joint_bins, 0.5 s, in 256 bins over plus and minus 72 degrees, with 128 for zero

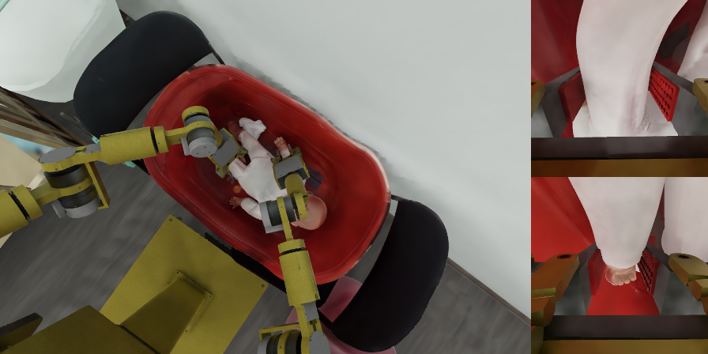R joints -38 111 -155 27 35 -42 -12, 685 -3 113, 41 35 -84, -84 51 -19, 30. L joints -144 -103 149 -34 -55 72 -120, 551 100 91, -7 -29 -96, 99 -14 -3, 53. Camera 495 -58 1142, 8 6 -100, 57 -82 0

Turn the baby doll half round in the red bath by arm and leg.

139 124 132 162 116 83 163 0 113 128 129 105 134 156 117 38
